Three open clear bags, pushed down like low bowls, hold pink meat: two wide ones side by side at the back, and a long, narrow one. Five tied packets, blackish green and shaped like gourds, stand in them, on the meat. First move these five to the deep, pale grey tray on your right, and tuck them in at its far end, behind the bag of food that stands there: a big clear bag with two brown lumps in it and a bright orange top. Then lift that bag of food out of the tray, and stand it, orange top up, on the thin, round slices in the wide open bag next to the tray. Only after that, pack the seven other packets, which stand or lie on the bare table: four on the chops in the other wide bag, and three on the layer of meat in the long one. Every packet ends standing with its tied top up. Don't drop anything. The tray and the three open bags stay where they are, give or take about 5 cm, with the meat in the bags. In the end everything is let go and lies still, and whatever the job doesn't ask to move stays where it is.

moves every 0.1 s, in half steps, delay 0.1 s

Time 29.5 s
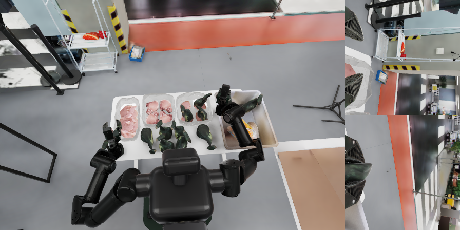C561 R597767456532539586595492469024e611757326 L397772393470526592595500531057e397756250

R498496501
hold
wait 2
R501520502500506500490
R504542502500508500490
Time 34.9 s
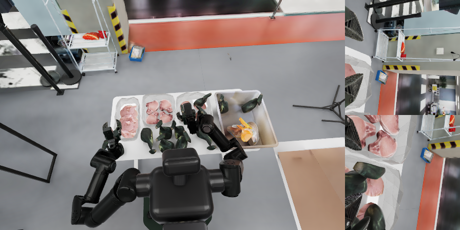C561 R521789424487561578597493522071e591770329 L397772393470526592595500531057e397756250

R486540546499504498500
R493534538
R491528529
R495518522500500500460
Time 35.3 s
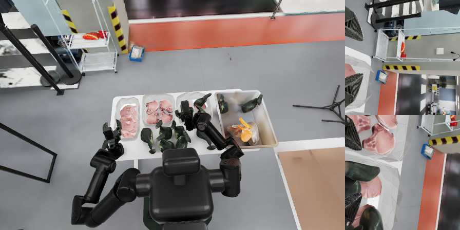C561 R518796432489562578598493520071e587769331 L397772393470526592595500531057e397756250

R497514515500500500460
R497508505500500500460
R498504501500500500460
R497502500500500500466
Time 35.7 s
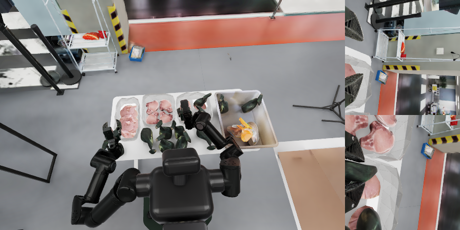C561 R518798434489561578598492520026e586769332 L397772393470526592595500531057e397756250

R499504498500498500475
R499504498498498501476
R499502498497500500477
R499502498499500498477
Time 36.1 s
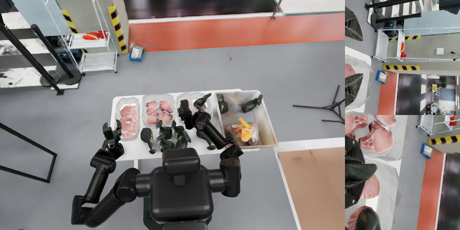C561 R518798434489561578598493520024e586769332 L397772393470526592595500531057e397756250

hold
hold
hold
hold
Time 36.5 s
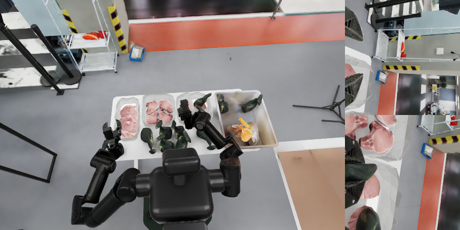C561 R518798434489562578598492520024e586768333 L397772393470526592595500531057e397756250

R498480504
R496458508
R489416528
R486382549
R481360564505502503490
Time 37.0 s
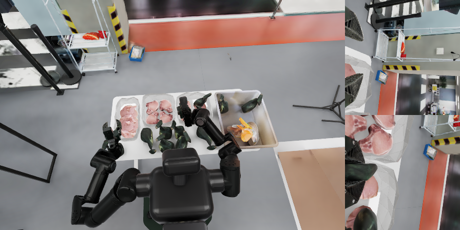C561 R516786437489564576597492521023e581763339 L397772393470526592595500531057e397756250

R478358566
R499358569504506502490
R520360570504508502490e485398563
R560374570506512500490e515400548
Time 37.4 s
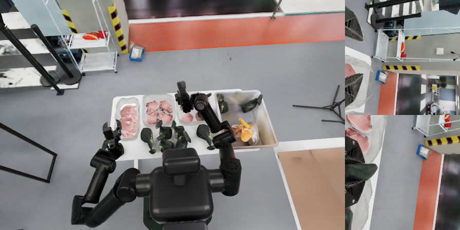C561 R513764448489564576598493520023e574751351 L397772393470526592595500531057e397756250

R587386568504516499490
R609408560503520500490
R613416553504520502490
R624432541503520500490e549442505
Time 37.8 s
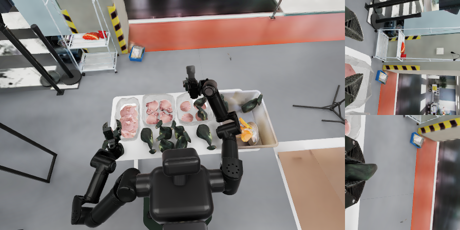C561 R534744461498563578599493508023e580733357 L397772393470526592595500531057e397756250

R629440532503520500490e555448500
R637456520503520500490
R638470508503518500490
R638484498503516500490
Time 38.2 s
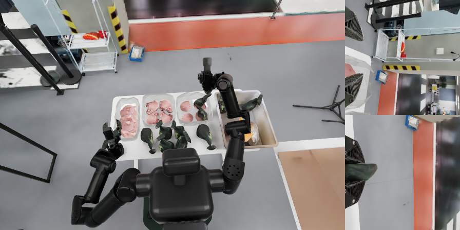C561 R557737465507563578600493496023e589727356 L397772393470526592595500531057e397756250

R637494491503516500490
R635504482501514502490
R634510478501512502490
R634522475502512499490
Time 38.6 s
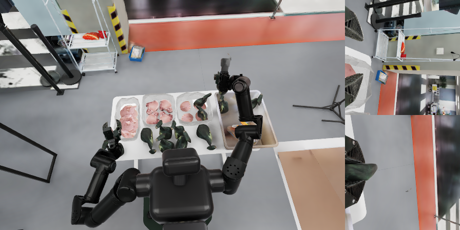C561 R585739462514563577599494487023e603728350 L397772393470526592595500531057e397756250

R631532472502510499490
R613562475502508499490e571522435
R598584480502508499490e561530433
R565602484
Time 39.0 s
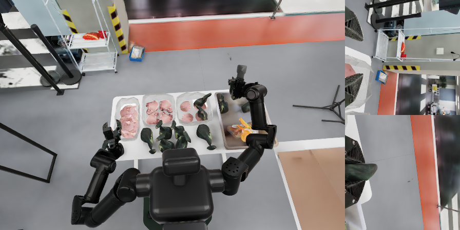C561 R611752457519562576598494480023e617732338 L397772393470526592595500531057e397756250

R543598489500504500490
R520568496
R514544498
R507512502
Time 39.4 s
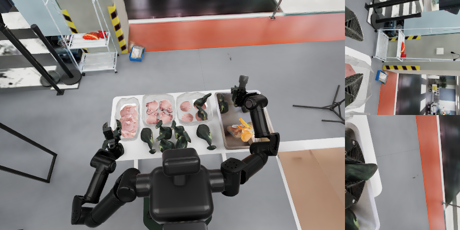C561 R617769456520563575598494479023e621738331 L397772393470526592595500531057e397756250

R504498502
R503488503
R501488504
R503488503
R503488503
R503490503
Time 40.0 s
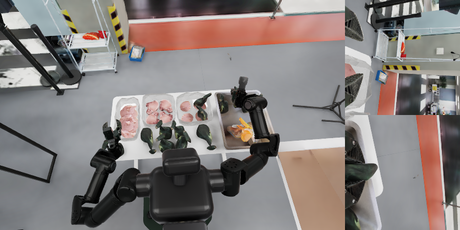C561 R617769455520563575598494479023e621738330 L397772393470526592595500531057e397756250

R503494503
R501494502
hold
hold
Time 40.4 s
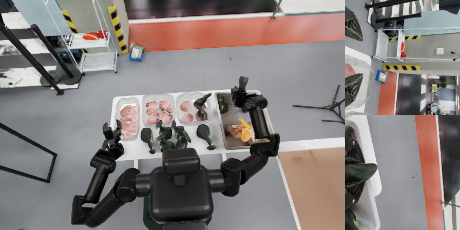C561 R618769456520562576598494479023e621738330 L397772393470526592595500531057e397756250

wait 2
R504520502500504500490
R508542504500506497490
R513584500
R515610495497502500490
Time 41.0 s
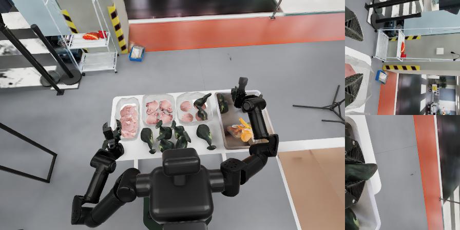C561 R619775457523560576597494476023e621741329 L397772393470526592595500531057e397756250

R516610491
R512596492
R508572494
R505558493
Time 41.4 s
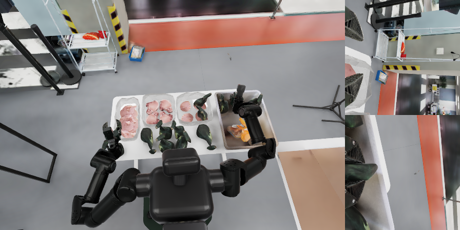C561 R622793456524561575597493475023e620746326 L397772393470526592595500531057e397756250

R502540496
R500530497
R500518497500500500535
R500512497498500501535
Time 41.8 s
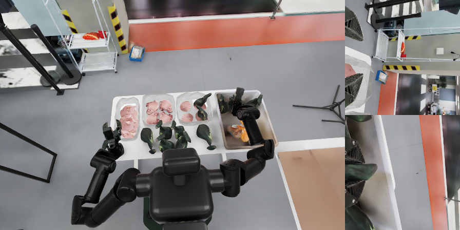C561 R622798456524561575597493475026e619748326 L397772393470526592595500531057e397756250

R500506497497500500530
R500508497497500500513
R497510497
R498512494
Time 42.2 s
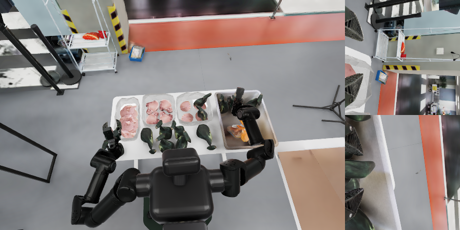C561 R622797457524561575597494475056e619748326 L397772393470526592595500531057e397756250

R499510496
R499506498
hold
hold
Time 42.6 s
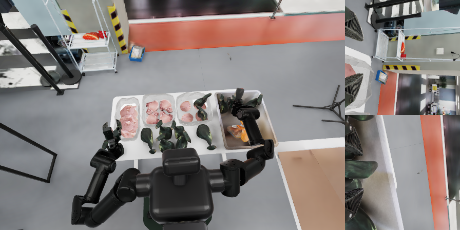C561 R622798456524562575597493475056e620748325 L397772393470526592595500531057e397756250

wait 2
R497480487
R492460475
R467426468
R439410462
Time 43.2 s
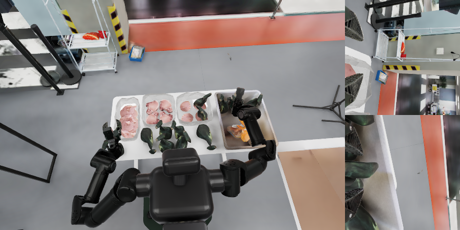C561 R621793452524563574596493474056e621747324 L397772393470526592595500531057e397756250

R404420458
R388442451501494502500
R373472437498484504514
R379482429500480503514
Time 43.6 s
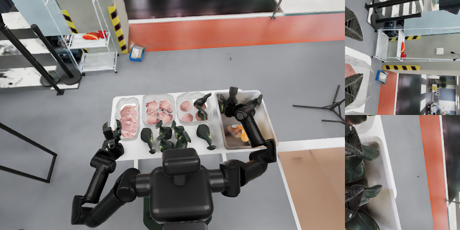C561 R598779441520563575598495478059e623748319 L397772393470526592595500531057e397756250

R387504423512468498513e516524439
R389518419522454495507e533516406
R397542422529448497500
R402548437540444500500
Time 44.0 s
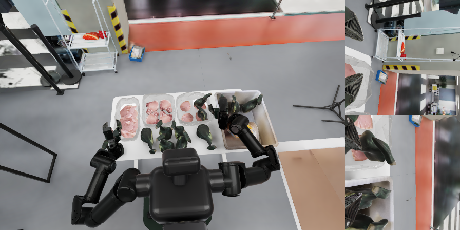C561 R577779429501552585600494503071e626751309 L397772393470526592595500531057e397756250

R410562440535450501500
R415572443527458504500
R439558462515474505500
R464548476505490503500
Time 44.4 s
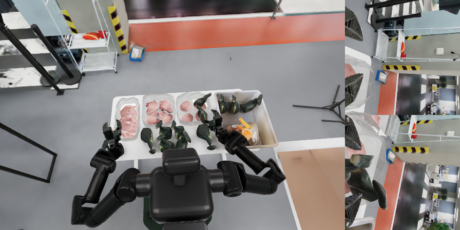C561 R557789419468528591593490536072e629753291 L397772393470526592595500531057e397756250

R482516491
R493508495
hold
hold
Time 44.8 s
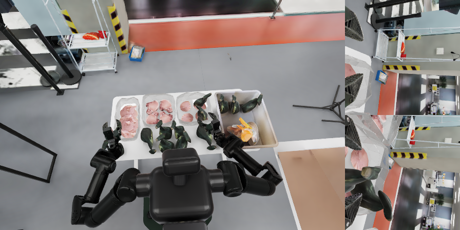C561 R555791418467526591592490537072e627757290 L397772393470526592595500531057e397756250

R494504518500498500500
R489510536
R484512553498498501500
R480514559
R484510553
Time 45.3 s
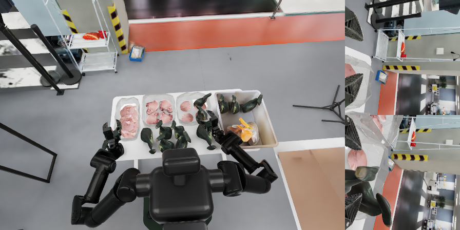C561 R552794427465527590592491539072e622761296 L397772393470526592595500531057e397756250

R486508539
R489504528500500500460
R491504521500500500460
R496500511502500499460
